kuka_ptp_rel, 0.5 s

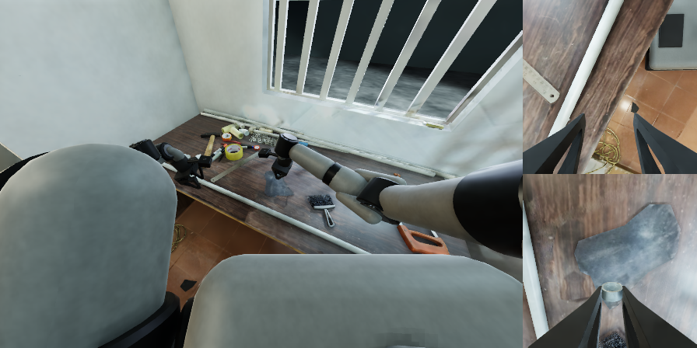R joints -33 6 -43 -82 -39 70 -73, 568 -19 92, 7 15 -99, 90 -44 0, 20. L joints -28 63 -30 -92 -3 2 -73, 508 310 117, 1 -34 -94, -100 2 -1, 50. Torso joints 616. Base. Camera 63 58 622, 70 0 -72, 0 -100 0

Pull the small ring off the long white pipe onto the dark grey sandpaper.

R: PTP_REL {A1 1.53, A2 -6.32, A3 5.25, A4 13.02, A5 -1.90, A6 -9.10, A7 4.97}
R: GRIP(0.0)
L: GRIP(50.2)
